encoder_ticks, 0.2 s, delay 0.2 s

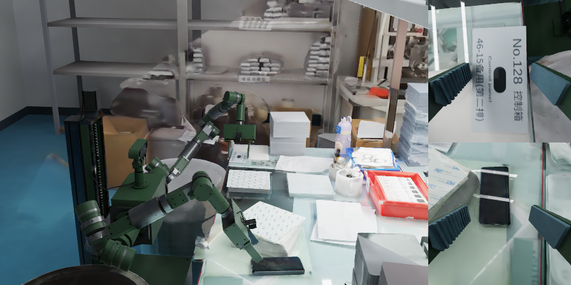R joints 68 46 -44 -67 125 82 3, 590 -538 80, 57 10 -82, 16 -99 0, 86. L joints -48 38 3 -86 -140 106 43, 474 389 16, 0 -43 -90, -100 8 -4, 86. Torso joints 155. Base. Camera 615 -1777 873, -11 93 -34, 99 12 0
2827,2569,1546,1284,3465,2981,2088,86,1499,2485,2079,1072,455,3259,2538,86,155,0,0,2048

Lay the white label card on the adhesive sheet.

2827,2569,1546,1284,3465,2981,2088,86,1500,2485,2078,1074,450,3262,2540,72,155,0,0,2049
